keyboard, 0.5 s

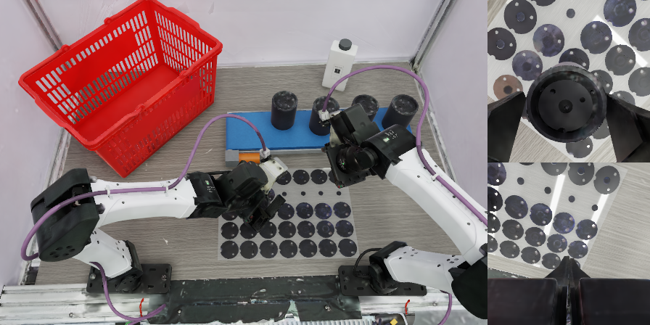R 205 777 395, -13 91 38, 94 0 33, 0. L 10 858 372, 48 77 42, 66 0 -75, 86. Camera 945, -2 87 50, 100 2 0

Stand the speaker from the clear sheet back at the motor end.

-
